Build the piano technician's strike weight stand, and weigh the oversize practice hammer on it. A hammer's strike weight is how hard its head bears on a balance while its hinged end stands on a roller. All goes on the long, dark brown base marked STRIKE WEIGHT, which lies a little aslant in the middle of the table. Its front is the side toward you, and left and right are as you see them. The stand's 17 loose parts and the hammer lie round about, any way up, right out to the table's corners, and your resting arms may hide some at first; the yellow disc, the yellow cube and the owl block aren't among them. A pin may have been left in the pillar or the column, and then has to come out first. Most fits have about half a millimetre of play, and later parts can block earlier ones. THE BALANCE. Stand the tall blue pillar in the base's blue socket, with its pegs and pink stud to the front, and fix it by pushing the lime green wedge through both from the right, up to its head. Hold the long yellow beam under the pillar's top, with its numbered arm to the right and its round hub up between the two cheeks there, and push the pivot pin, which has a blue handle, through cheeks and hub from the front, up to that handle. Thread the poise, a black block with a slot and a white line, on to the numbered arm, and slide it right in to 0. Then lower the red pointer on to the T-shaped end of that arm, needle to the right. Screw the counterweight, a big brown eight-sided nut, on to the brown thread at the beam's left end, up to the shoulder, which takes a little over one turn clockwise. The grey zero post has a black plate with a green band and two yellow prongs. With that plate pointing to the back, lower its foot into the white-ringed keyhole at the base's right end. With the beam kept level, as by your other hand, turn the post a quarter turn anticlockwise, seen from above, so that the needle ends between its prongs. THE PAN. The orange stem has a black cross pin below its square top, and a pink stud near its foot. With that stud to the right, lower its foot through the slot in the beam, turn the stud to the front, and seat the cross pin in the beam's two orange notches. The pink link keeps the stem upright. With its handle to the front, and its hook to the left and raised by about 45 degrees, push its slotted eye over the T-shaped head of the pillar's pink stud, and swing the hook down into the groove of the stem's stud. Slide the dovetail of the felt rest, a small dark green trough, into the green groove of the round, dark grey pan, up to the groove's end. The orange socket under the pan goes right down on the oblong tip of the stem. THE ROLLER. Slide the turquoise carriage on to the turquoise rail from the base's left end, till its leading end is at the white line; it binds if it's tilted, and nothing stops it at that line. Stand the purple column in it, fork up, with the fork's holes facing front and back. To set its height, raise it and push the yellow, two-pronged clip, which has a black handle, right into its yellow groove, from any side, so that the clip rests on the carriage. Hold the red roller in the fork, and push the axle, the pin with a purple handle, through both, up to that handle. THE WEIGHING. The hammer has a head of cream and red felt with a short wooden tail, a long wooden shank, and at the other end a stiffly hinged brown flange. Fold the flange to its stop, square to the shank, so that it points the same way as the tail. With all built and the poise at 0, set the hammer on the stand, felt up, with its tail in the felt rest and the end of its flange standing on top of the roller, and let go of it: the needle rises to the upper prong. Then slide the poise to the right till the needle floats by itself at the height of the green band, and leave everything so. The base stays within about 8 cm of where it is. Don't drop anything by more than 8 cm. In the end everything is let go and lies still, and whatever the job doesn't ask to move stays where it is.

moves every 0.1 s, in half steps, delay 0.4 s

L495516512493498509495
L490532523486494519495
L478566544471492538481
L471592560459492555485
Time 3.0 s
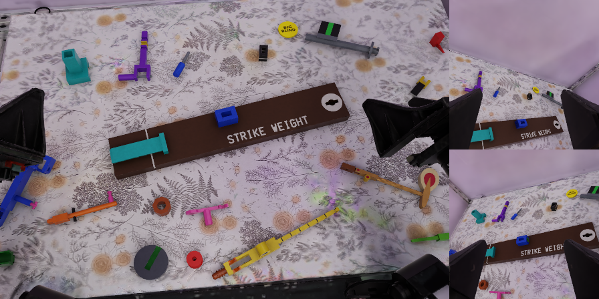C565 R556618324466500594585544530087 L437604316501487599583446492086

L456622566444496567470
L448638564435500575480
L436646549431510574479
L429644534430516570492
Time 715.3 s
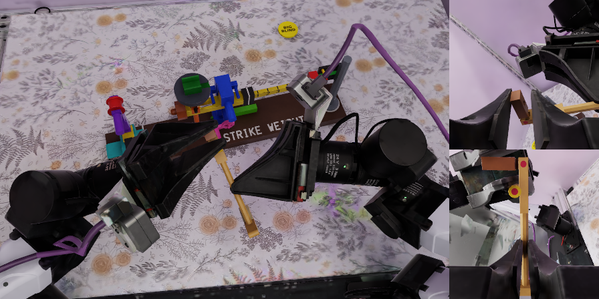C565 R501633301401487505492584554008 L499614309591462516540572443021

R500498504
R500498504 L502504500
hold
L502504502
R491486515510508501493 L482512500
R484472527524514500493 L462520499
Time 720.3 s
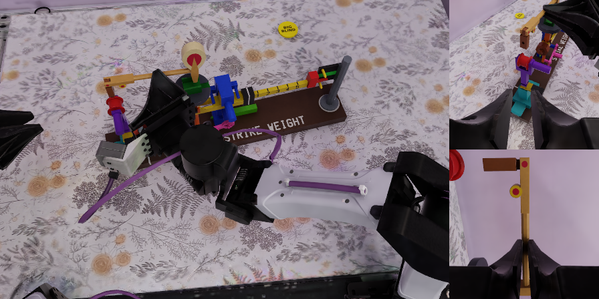C565 R469638348435499576505400502008 L429637327574506567567499426020

R500500500500498502493 L498504500
R500502500500496500493
R500506500
R500504498
hold
R502496500
R500492500
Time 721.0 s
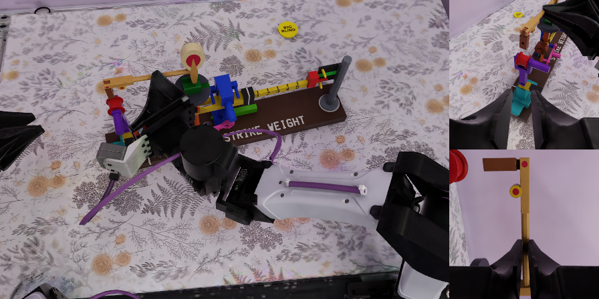C565 R469639347434499575504400503008 L429638327574506567567497426020

R502492502
R502492502
R502492502
R502494502 L500496502
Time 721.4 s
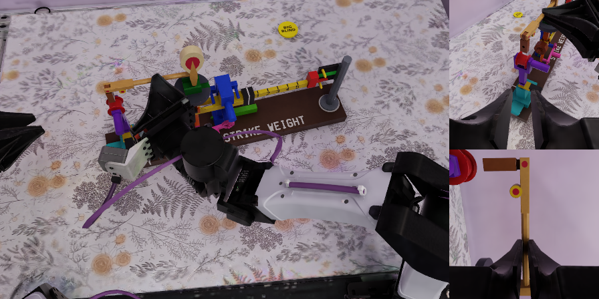C565 R469640347433500574503400503008 L429638327574507567567497426020

R502496502 L500496502
L500496502
L500496502
hold
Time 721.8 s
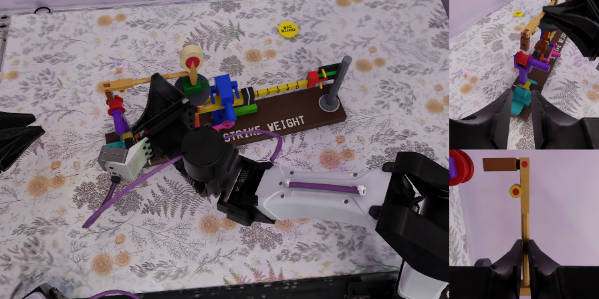C565 R469640347433499574504400503008 L429638327574507567567497426020

hold
hold
hold
hold
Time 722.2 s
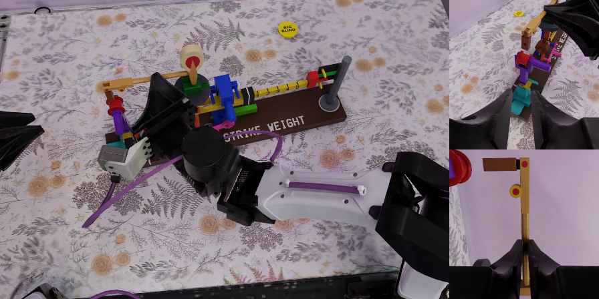C565 R469639347433499574505400502008 L429638327574507567567497426020

hold
hold
L500504498
L500504498
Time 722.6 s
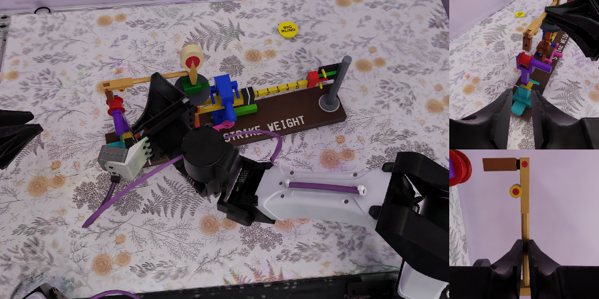C565 R469639347433499574505400502008 L429637327574507567567499426020

hold
R500502500
R500506500
R500510500
R500512500
R500516502
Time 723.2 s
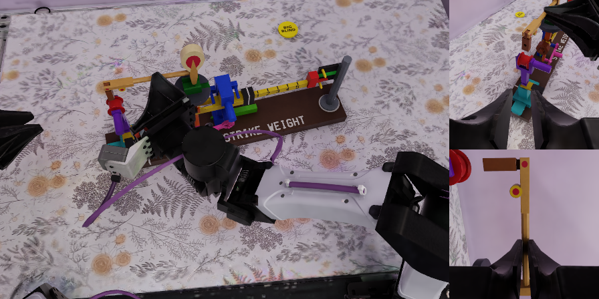C565 R469639347433499574505400502008 L429637327574507567567499426020

R500518502
R500522502
R498524500
R496526500
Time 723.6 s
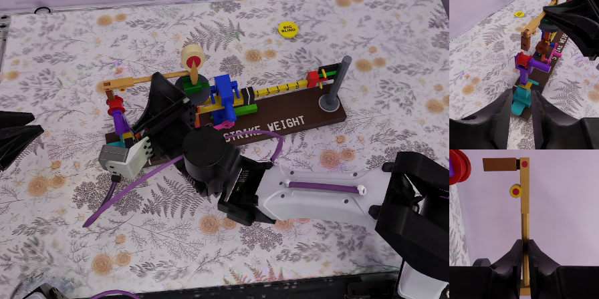C565 R469639347433498574505400502008 L429637327574507567567499426020

R496524500
R496520500
R498516500
R498514500
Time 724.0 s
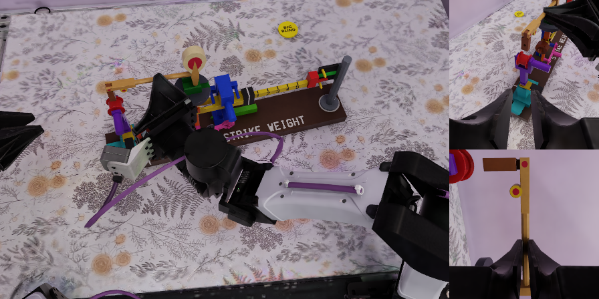C565 R469641347433498574505400502008 L429637327574507567567498426020

R498514500
R498514500
R498512500
R498504500
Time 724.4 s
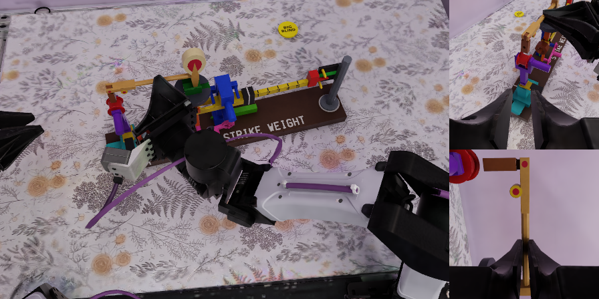C565 R469642347433498574505400502008 L429637327574507567567498426020

hold
hold
hold
hold
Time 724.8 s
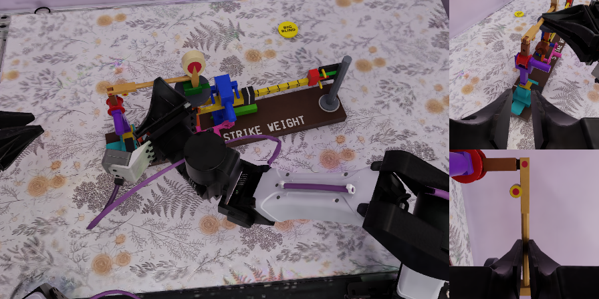C565 R469643347433499574504400502008 L429637327574507567567498426020

hold
R500498500498500500540
R500498500498500500540
R500498500498500500540
R500498500498500500513
R500498500498500500509
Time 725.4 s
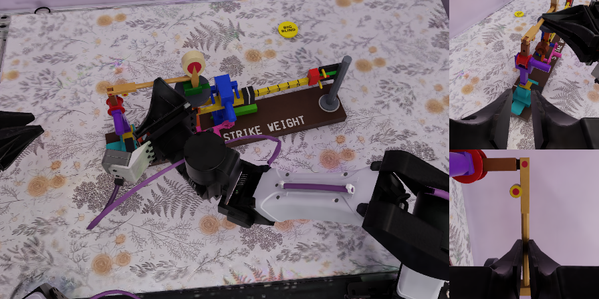C565 R469644347433499574504400502010 L429637327574507567567498426020

hold
hold
hold
R500494500
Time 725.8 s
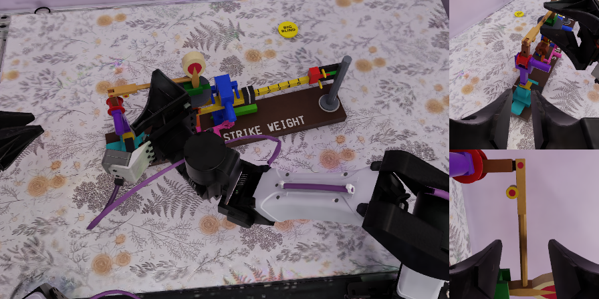C565 R469644347433499574504400502055 L429637327574507567567498426020

R500492500
R500490500
R500490500
R500490500
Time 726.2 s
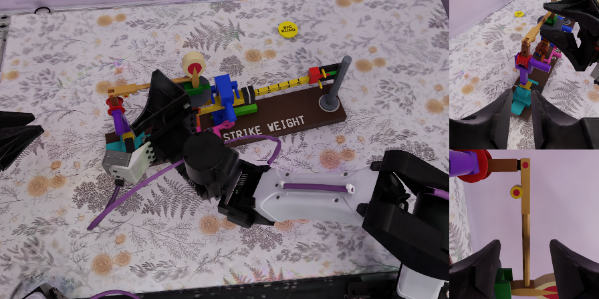C565 R469644347433500574503400503057 L429637327574507567567498426020

R500490498
R500490500
R500490500
R500490500
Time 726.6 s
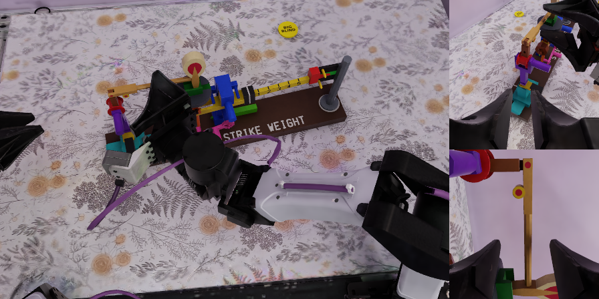C565 R469645347433501574503400504057 L429637327574507567567498426020

R500492498
R502494498
R502494498
R502494498
R500496498
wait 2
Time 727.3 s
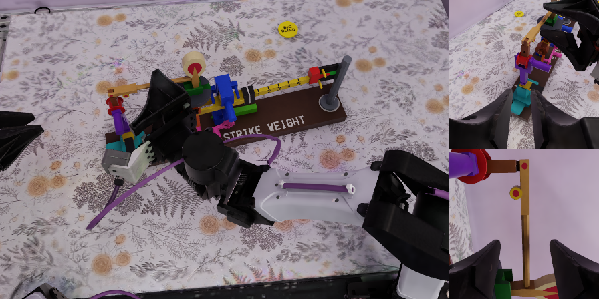C565 R469644347433500574504400504057 L429637327574507567567498426020

hold
R502502480
R503502464
R505502464
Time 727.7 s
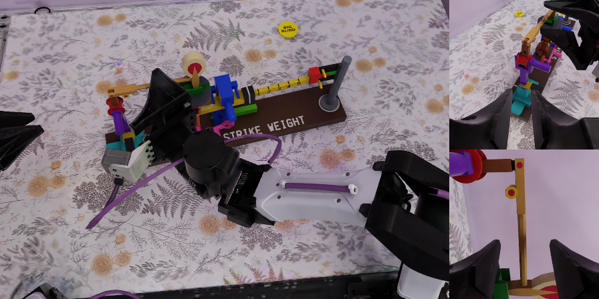C565 R469643347433500574504400503057 L429637327574507567567498426020

R511508461
R517518467
R523526472498506496500
R520526474498506496500
R518524477498506496500
R518520479498506496500
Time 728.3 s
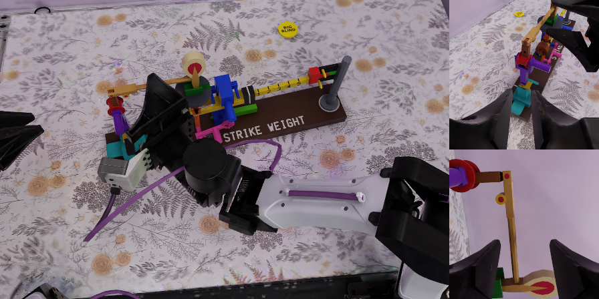C565 R468640342431498572506400503057 L429637327574507567567498426020

R518520481498506496500
R520520482498506496500
R517522483498504496500
R517524489498504496500
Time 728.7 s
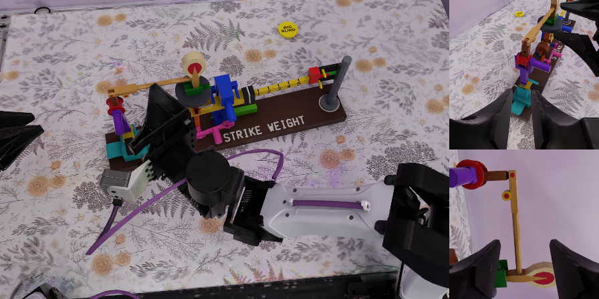C565 R469641338431498572506400503057 L429637327574507567567498426020

R515524493498506496500
R512522497498506496500
R512522497498506496500
R510522497498504496500
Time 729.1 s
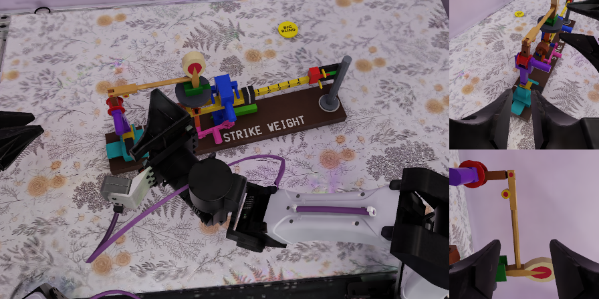C565 R470641336431498572506400503057 L429637327574507567567498426020

R510522497498504496500
R510520499
R506514499
R504508500
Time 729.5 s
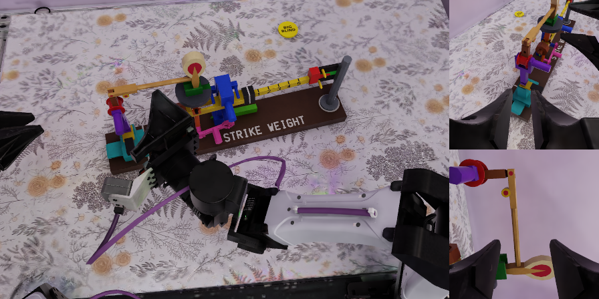C565 R470641335431498573506400503057 L429637327574507567567498426020

hold
hold
hold
hold
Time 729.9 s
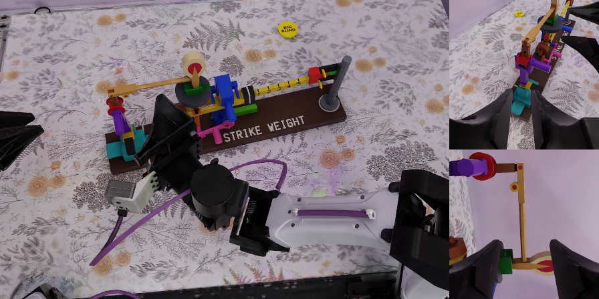C565 R472643335432499574505400503057 L429637327574507567567498426020

R509504487 L510482499498504504500
R522504474 L520464498495508508500
R533500463 L555450491488518525500
R539486461497500506500 L590446482481526538500
R543480468495500512500 L606468477478522546500
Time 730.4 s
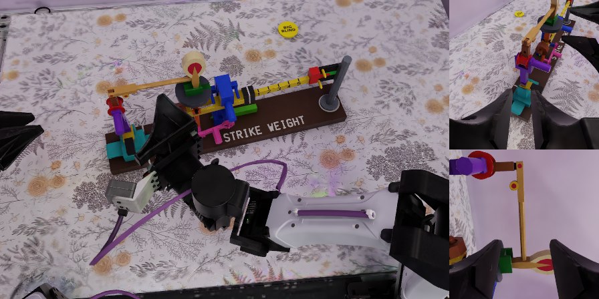C565 R472643335433499574505400503057 L429637327574507567567498426020

R546484474491502515500 L600486477482510551500
R548496478486502517500 L575498492494494544500
R548506480482504519500 L557498513505482537500
R548514484478504520493 L543498532512472521500
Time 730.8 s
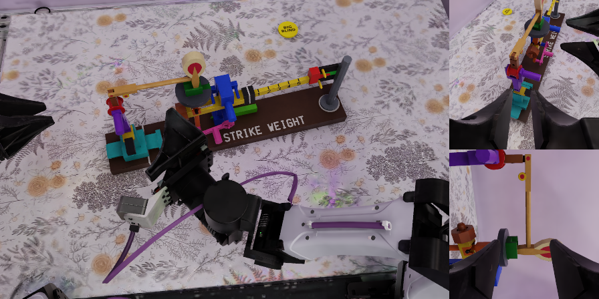C565 R476645329432501573504400504057 L439631327581518556557504418020

R549518486476504522493 L543502540515470509500
R557526491472506528486 L542494546520468498500
R563534491467508531491 L544480548525468488500
R574550498456514544489 L546472546528470480500
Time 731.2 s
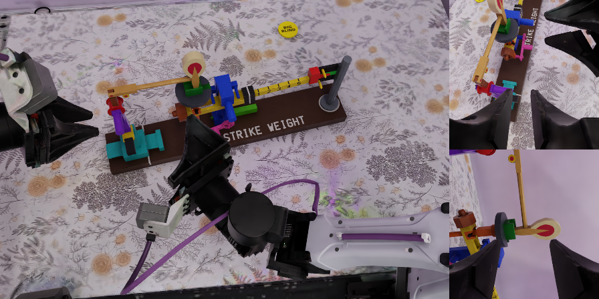C565 R484643325432499573512401510056 L456630322580536548547513412020

R584560505449518556494 L547464542528470472500
R587568516444522565492 L545462538529472466500
R584572521441526573500 L545458532530474460500
R577572535443530583500 L544458528528476456500
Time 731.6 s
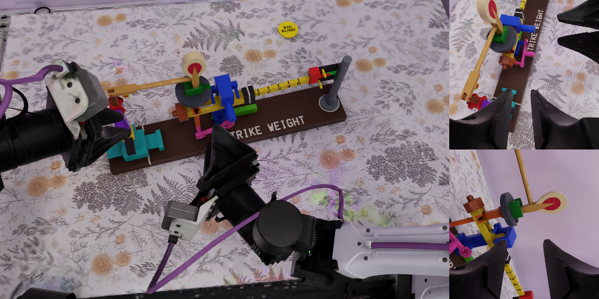C565 R494645323435498576527406521042 L465633323576535554552517416020

R572570544442536591500 L544456524526480454500
R559568557448538596500 L541458518526482452500
R546564566451540600500 L537460513524484452500
R521564582460538591500 L532466507522486450500
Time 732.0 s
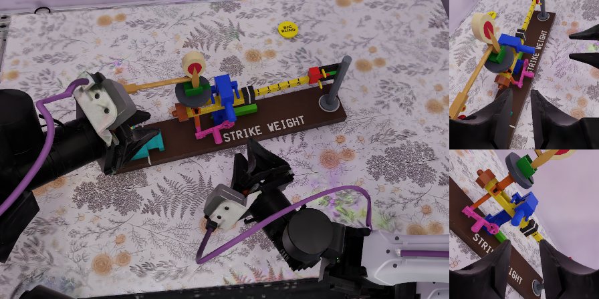C565 R508655324442500582555426539034 L475635325576523561559516421020

R502566591467534581500 L528466502520486450500
R486544593479522560500 L520472500520488452500
R470512596490514545500 L516474497520490454500
R463484579499504532500 L506476501518490459500
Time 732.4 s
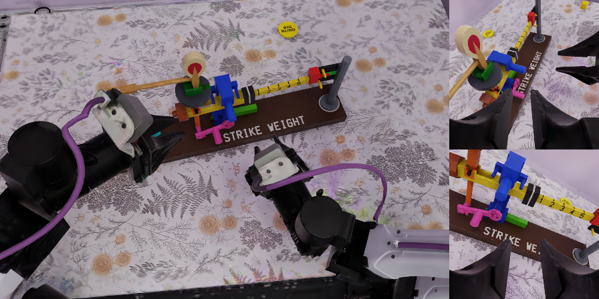C565 R518665333460500592587468538034 L483639325577509564563509423020

R462482563502498518500 L502476502515490467500
R471494536501494508500 L496468504514490473500
R478502522500494502500 L494462505514492479500
R483504515 L492462505512492483500
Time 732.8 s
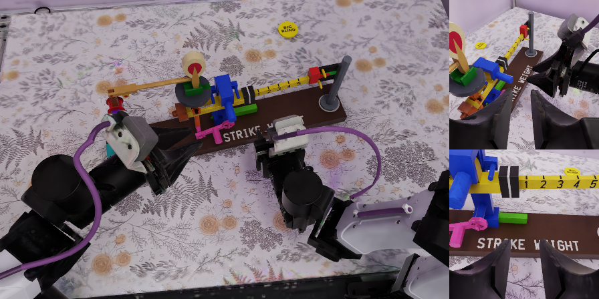C565 R520675346475503597597496525034 L488643323576495565565502424020

R485504513 L494468505509492487500
R487504515 L492476505507492489500
R487504515 L492480505507494491500
R489504513 L494484503505494492500
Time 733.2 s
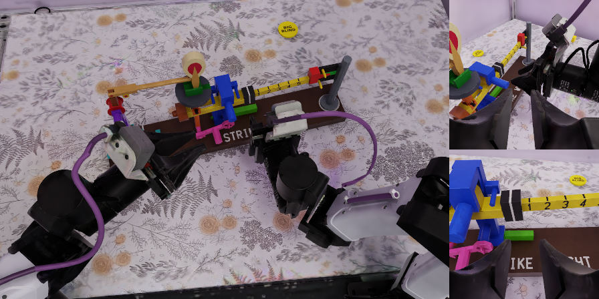C565 R518673350475501597597502525034 L490643323575487565565499424020

R494504505 L496488504505496494500
R496504502 L498492502
hold
hold
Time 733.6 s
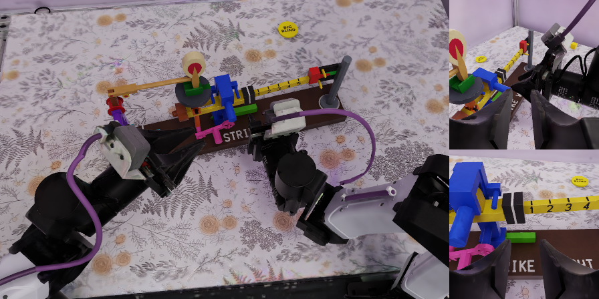C565 R517673351474500597597502526033 L489641323573483566566498425020

L500504498
R502504500 L500504498
R502504500 L500504500
R502504500 L500504500
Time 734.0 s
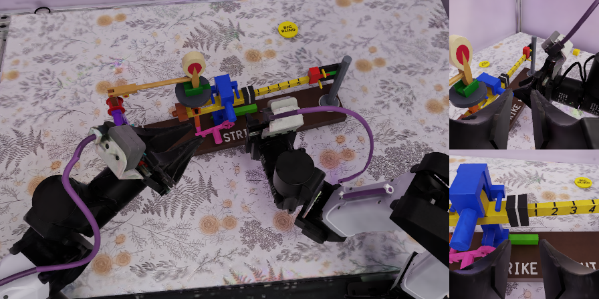C565 R516674352473500596596502527033 L489639324572480567568498427020

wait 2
R497502508
R492502517
R488502523
R486502525502498498500
R488502519
R491500515
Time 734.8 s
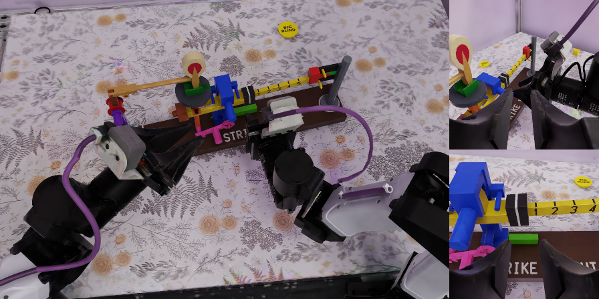C565 R516674352474501596596502526033 L489639324572480567568498427020

R493494513
R493490511
R495492508
R498494504
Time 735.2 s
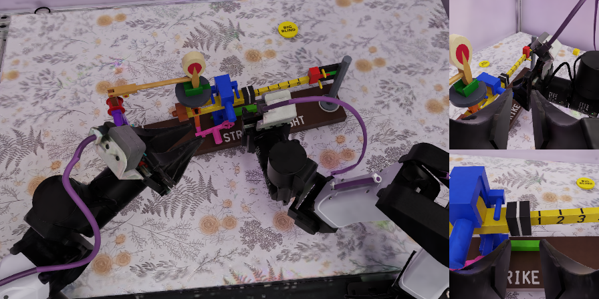C565 R514675356474502596596501526033 L489639324572480567568498427020

R500496502
R500494502
R504494502
R508494503
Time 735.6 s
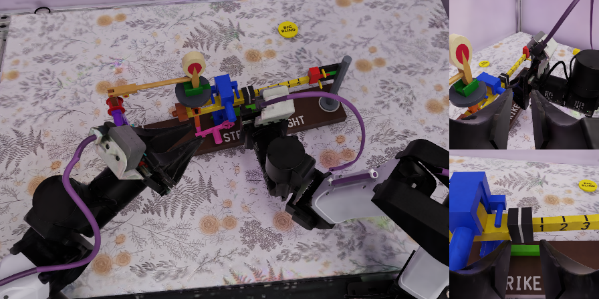C565 R513675358473501596596502527033 L489639324572480567568498427020

R514494503
R520494504
R524492502
R530492503
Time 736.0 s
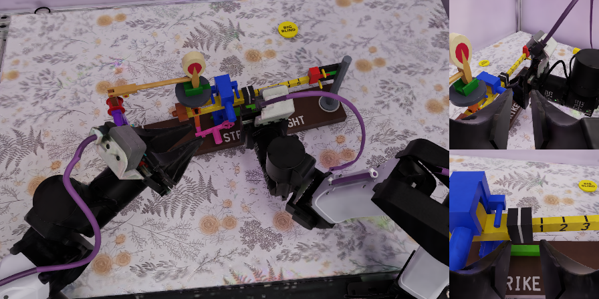C565 R513675358473501596596501527033 L489639324572481567568498427020

R536488501
R536484499
R533476495
R531476495
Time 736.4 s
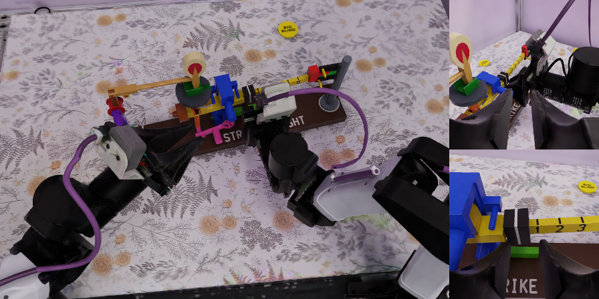C565 R514675360472502596596501528033 L489639324572481567568498427020

R531480493
R531486495
R529486494
R525488494
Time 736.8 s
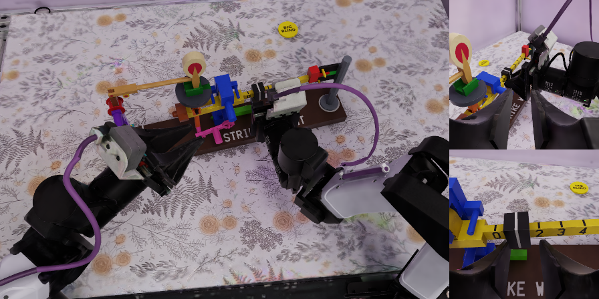C565 R519674361473501596596501527033 L489639324572481567568498427020

R521488492
R521488492
R521488494
R521488494
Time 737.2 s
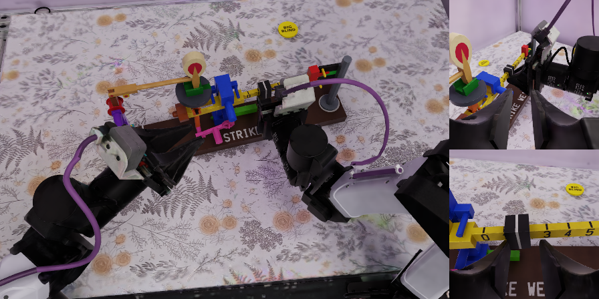C565 R522673362472502596596501528033 L489639324572481567568498427020

R521490494
R521488492
R521488492
R521488492
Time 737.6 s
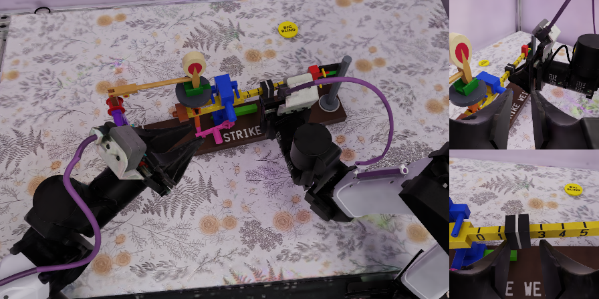C565 R523673362472502596596501528033 L489639324572481567568498427020

R521490492
R523490494
R521490492
R517490491
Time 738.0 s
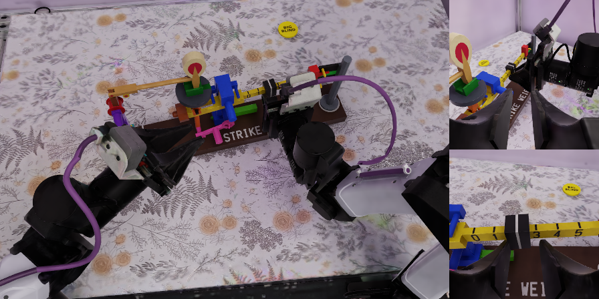C565 R524673362472502596596501528033 L489639324572481567568498427020

R513488489
R511490489
R507490487
R502490482
